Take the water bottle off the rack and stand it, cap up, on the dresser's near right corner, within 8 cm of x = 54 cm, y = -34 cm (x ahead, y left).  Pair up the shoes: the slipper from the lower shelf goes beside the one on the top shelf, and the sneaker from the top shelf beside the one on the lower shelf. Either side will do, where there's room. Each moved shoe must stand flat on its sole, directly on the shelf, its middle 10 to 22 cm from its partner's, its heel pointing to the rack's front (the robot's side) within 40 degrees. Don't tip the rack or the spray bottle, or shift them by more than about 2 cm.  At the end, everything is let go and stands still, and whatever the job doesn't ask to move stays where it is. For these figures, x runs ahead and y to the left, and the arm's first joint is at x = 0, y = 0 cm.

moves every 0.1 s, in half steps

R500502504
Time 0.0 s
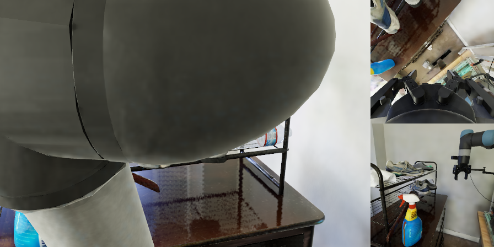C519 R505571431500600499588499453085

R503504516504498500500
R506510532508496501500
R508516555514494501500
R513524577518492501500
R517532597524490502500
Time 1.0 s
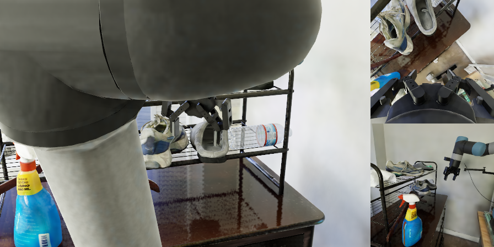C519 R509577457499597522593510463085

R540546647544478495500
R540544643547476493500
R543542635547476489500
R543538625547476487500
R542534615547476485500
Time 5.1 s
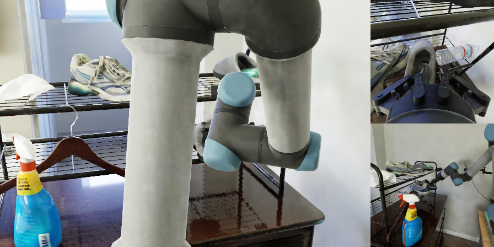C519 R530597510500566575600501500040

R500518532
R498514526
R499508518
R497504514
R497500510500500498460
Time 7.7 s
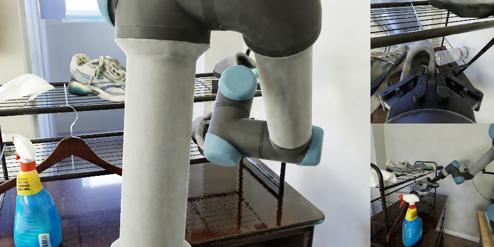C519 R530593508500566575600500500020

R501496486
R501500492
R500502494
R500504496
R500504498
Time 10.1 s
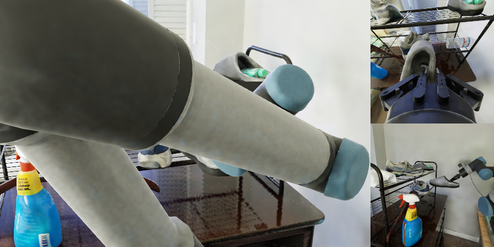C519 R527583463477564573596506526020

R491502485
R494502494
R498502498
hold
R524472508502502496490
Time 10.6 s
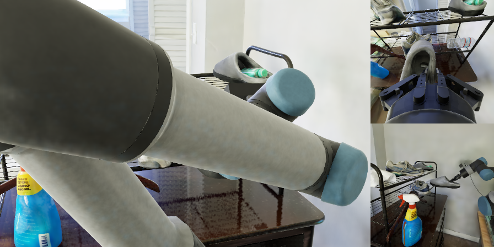C519 R527583461476563574596507526020

R577402519511506489490
R625330525519508481490
R637308521524510478490
R609342514519508481490
R574390507513506487490
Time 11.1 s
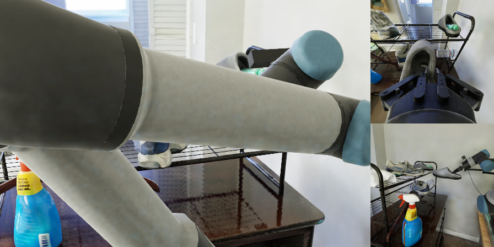C519 R541564464483558580597497523020

R540436503507502492490
R520466501
R510482503
R506488502
R504492502
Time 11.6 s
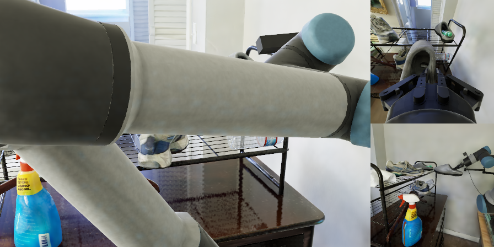C519 R545558464485557581597495522020

R502496502
hold
hold
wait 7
R500498506
R504486526496500502490
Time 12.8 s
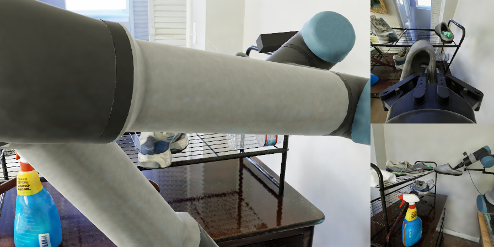C519 R545558465485557581597494522020

R510470561490498501490
R513454607486498501490
R511444659482498501490
R499444712482500501490
R476454757484502501490
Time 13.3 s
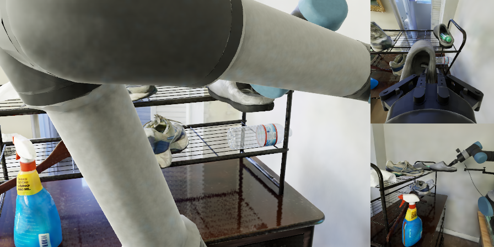C519 R546552482483563576597497523020

R473468713488502499490
R448484733492502499490
R421500739494504500490
R431504690
R413512692
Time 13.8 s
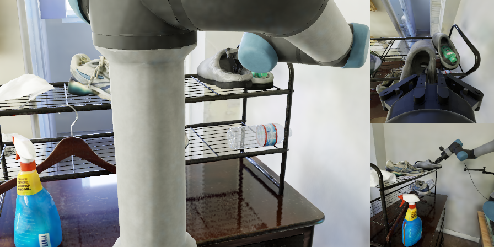C519 R539550516484567573598499522020

R406518672500504500490
R416518643
R437512602
R460506563
R480500535
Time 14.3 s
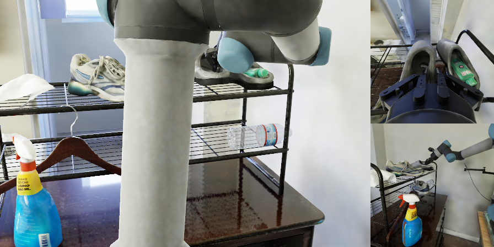C519 R528553535485567573598499521020

R491498517
R497496510
R500496506
R502496502
R502496500
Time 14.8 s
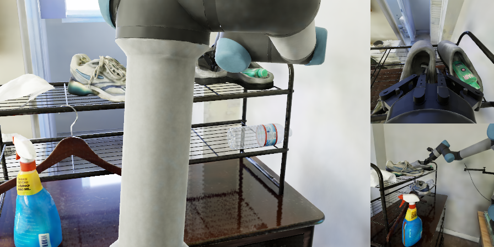C519 R527553537486567573598499521020

hold
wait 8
R500512504
R497522512
R495532518
R495534518
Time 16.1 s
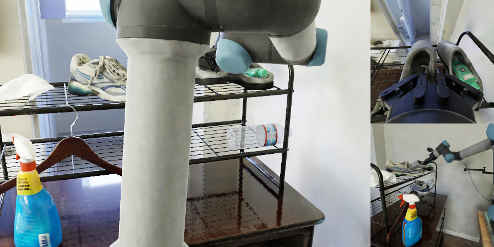C519 R527553537486566573598498521020

R493534514
R493528510
R496526506
R496520504500500502522
R496516504500500502522
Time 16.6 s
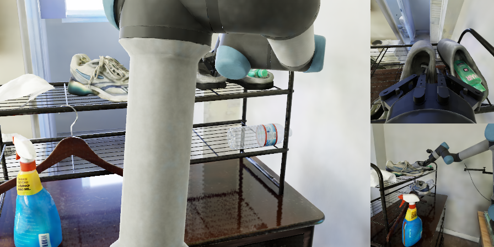C519 R527557538486566573598498521020

R496512504500500502522
R496510502500500500522
R496508502500500500521
R496508502500500500508
R498506502
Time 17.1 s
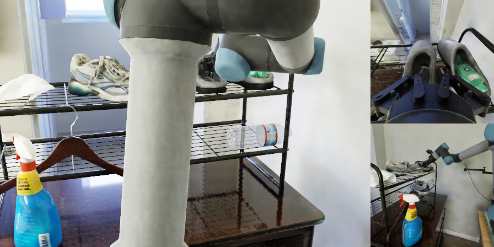C519 R527558539485566574598499521042

R498504502
hold
hold
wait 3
R503490492
R503482482
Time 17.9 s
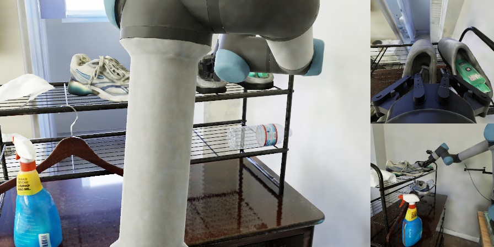C519 R526558539485566574598499521042

R506472474
R506466468
R508462466
R508466470
R508466470500500500525
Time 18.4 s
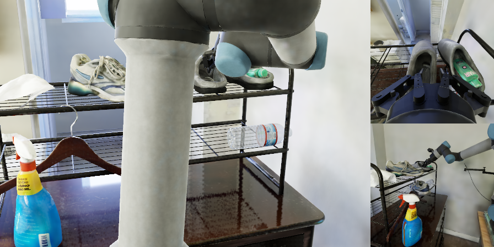C519 R527554535485566573598499521042

R510466471500500500525
R510464469500500500525
R510462467500500500525
R510460465500500500518
R510466469
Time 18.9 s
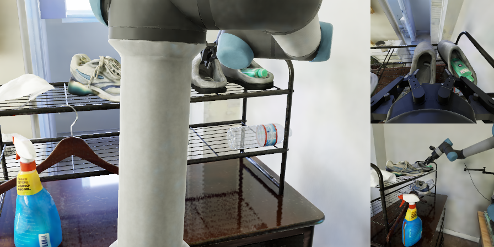C519 R527550531485567573598499521067

R508474476
R507482484
R505488490
R504492494
R504496496
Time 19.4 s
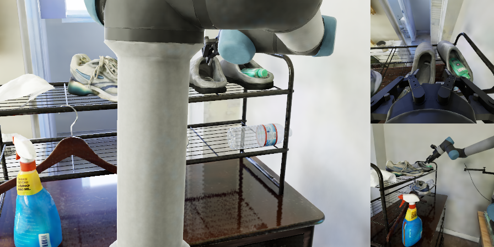C519 R528547528485567573598499521067

hold
hold
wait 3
R506506494500504506500
R530524474497516520500
R558548444491532539500
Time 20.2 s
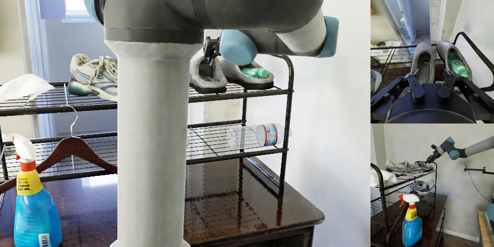C519 R530548527485566573598502519067

R586570412486548561500
R604588381482562581500
R610598363482570593500
R600598357481574597500
R583586367484568589500
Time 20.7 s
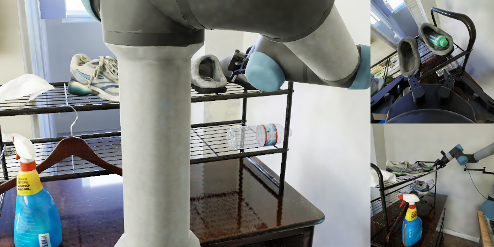C519 R545561510481566573590541487067

R559566394487554571500
R537544428493536548500
R521524459496522528500
R509512479499512516500
R505506490499506508500
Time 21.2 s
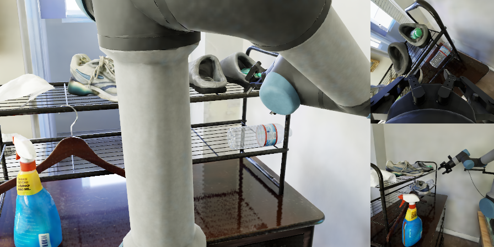C519 R550567499479564574574560469067

R502502496
hold
hold
R502504502498502502500
R503516510495506508500
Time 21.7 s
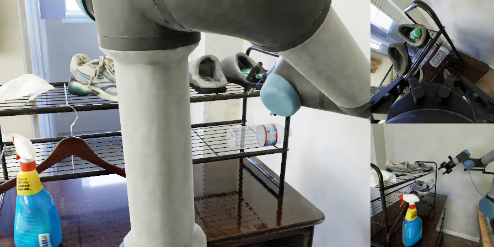C519 R551568499478564574572562468067

R508536523491514517500
R513560537486524527500
R517582549481532537500
R518600559477540545500
R518616563474544550500
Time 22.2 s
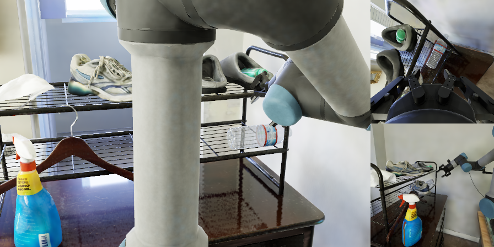C519 R553577504478566572556569454067

R516624565472548552500
R512626563472548552500
R508620557475544546500
R505606548477538539500
R502582536484528529500
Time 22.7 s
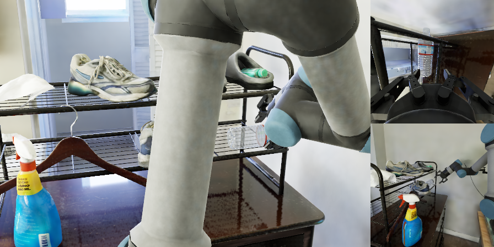C519 R555595512477570568525572435067

R500554526489518519500
R499532516493510510500
R499516510496504506500
R497508508
R498504506
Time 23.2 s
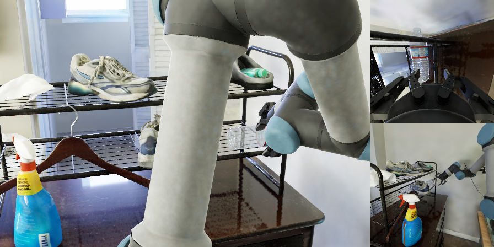C519 R555600514477571567516571431067

R498504506
R498502506
R498502504
hold
hold
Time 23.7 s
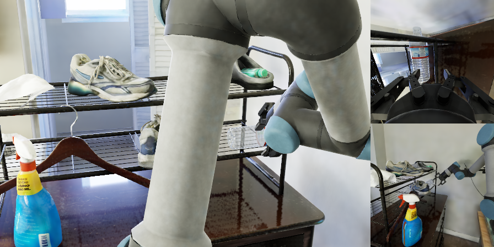C519 R555600515477571566516570431067

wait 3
R495500510500502498500
R491500519
R486500531500504500500
R483500539502506500500
R483500543
R481500545
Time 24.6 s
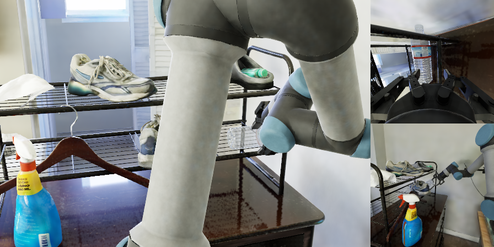C519 R553600519478571567515570430067

R483500543
R485500541
R487500539
R489500537
R490500533
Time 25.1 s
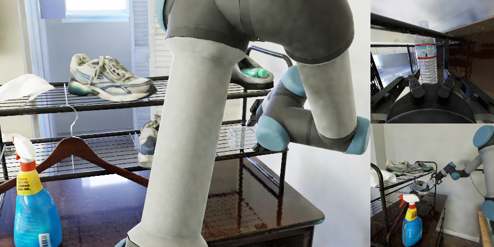C519 R551600525479571567514571431067

R492500532
R492498528
R492498526
R492498522
R495500518
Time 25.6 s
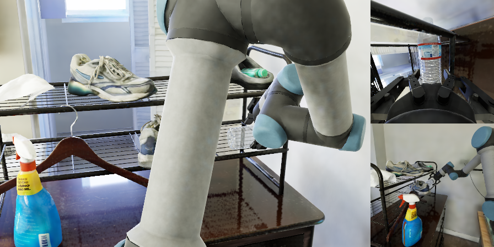C519 R549600529479571568514571431067

R495502516500502500507
R497504514500502500507
R497506514500502500507
R497506512500502500507
R497506512
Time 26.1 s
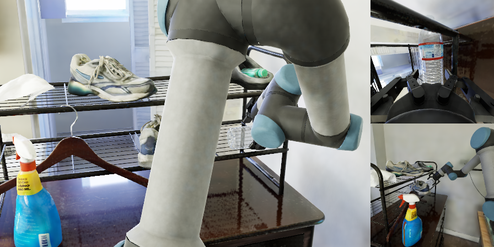C519 R549601531479571568514571430074

R497504510
R497504508
R498504506
R500504506
R500504506
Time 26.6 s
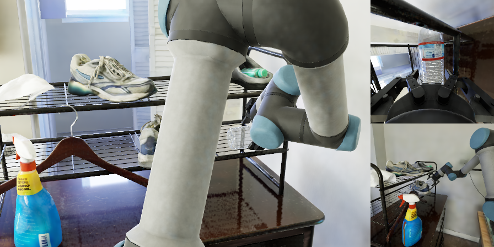C519 R548602532479571568514570430074

R499504508
R497504508
R497504508
R497504508
R497504508
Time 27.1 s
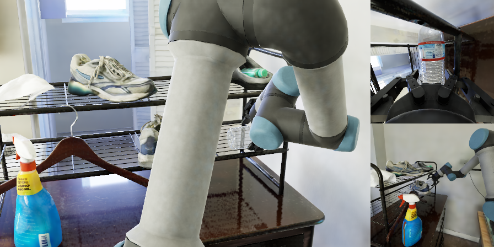C519 R548603533479571568514570430074

R499504508
R500504506
R500502504500500500460
R500502504500500500460
R500500502500500500460
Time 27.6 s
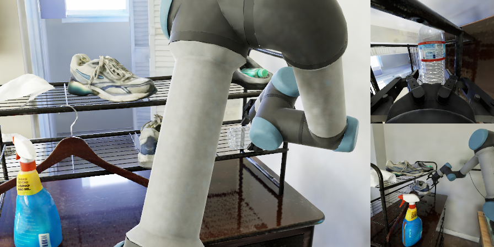C519 R548603534479571568514570430074

hold
R500500500500500500460
R500500500500500500460
R500500500500500500460
R500500500500500500460
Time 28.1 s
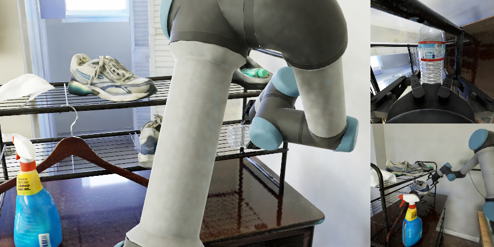C519 R548603534480571568514570430059

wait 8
R500490496
R502480494
R493478485
R483480479
R476484472
R468490468
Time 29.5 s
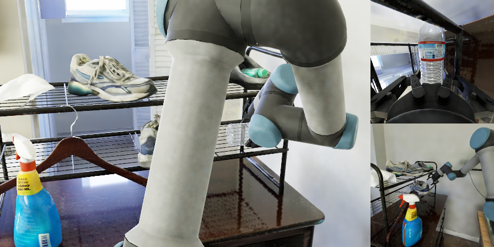C519 R547601532479571567514570430059

R464492467
R462494465
R462494465
R462494465
R464494463
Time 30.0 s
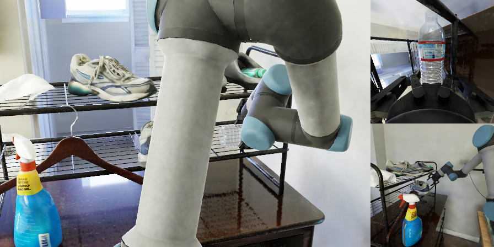C519 R541601527479571567514570430059

R467494460
R471494458
R473494458
R479492454
R483490453
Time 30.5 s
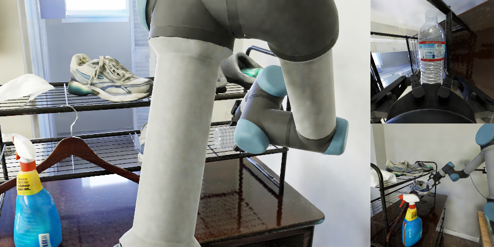C519 R537600522479571567514570430059

R487490451
R491488449
R497488450
R504490448502500498490
R508490448
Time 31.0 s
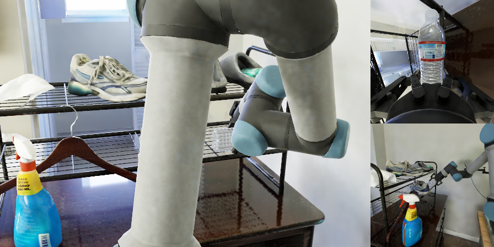C519 R536599515479571567514570430059

R515494451512498495490
R521496455521498489490
R527498458527496486490
R533500462533496482490
R535502464538494479490
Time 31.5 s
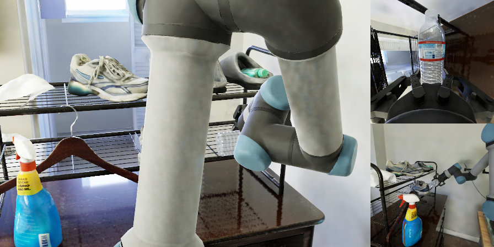C519 R539598509482565574519576438059

R538504467540494477490
R538508467542494473490
R540510469542494471490
R542512471540496467490
R542514475539496465490
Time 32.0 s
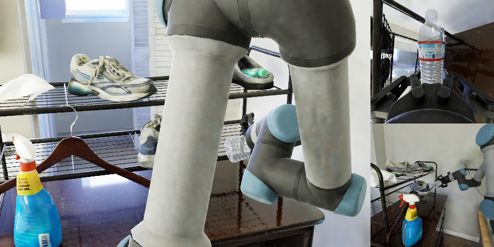C519 R544599505487549586532584457059

R544518477535498460490
R543520481531500458490
R543522485527502456490
R543524489523504455490
R543526491519506453490
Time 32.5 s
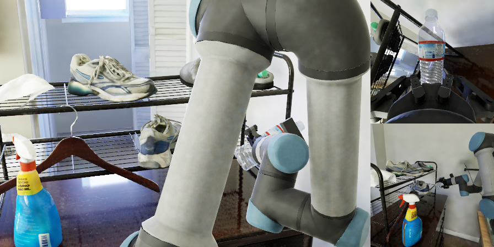C519 R551602503496536593550581470059

R543526493517506453490
R542528495515508451490
R542526497513508451490
R544526497513510451490
R544526499513510451490
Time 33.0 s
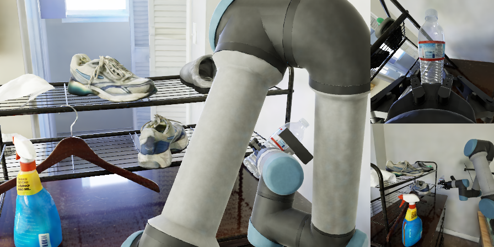C519 R557606502508528596568568474059

R542526499513510451490
R540526501512510449490
R540526501512510449490
R538526501509510451490
R538528501509510451490
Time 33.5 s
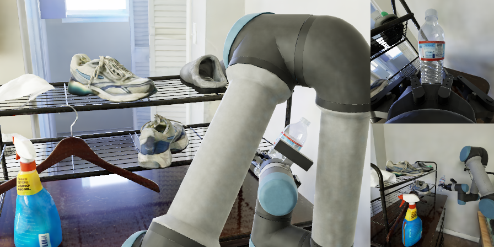C519 R563610502519519596582550474059

R536530500507510450490
R536530500505510452490
R534532500503512452490
R534534500501514454490
R532536500499514454490
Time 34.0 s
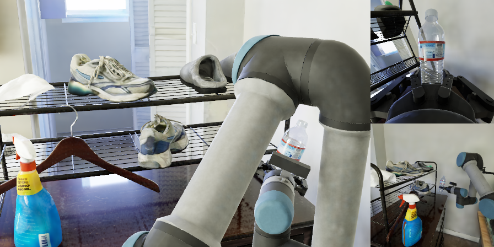C519 R568615503528510595591529470059

R524528500498512466490
R520528501498512470490
R518526501496510472490
R518528501496510474490
R518528501496510474490
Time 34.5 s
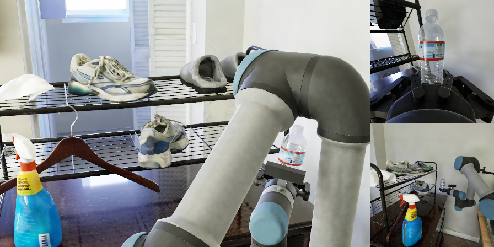C519 R572619503535506593592513464059

R514522501497508480490
R510520501497508484490
R508520501499506486490
R508520499499506488490
R506520498499504490490
